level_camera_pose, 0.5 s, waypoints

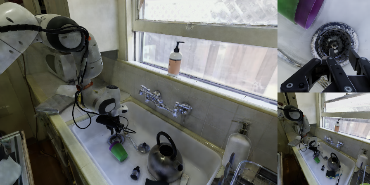R -147 681 708, -2 100 0, -92 -2 38, 32. Camera 559, 1 46 89, 100 -2 0
R463670427498600500408498538032

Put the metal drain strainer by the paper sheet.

R464686428500600500408500538032
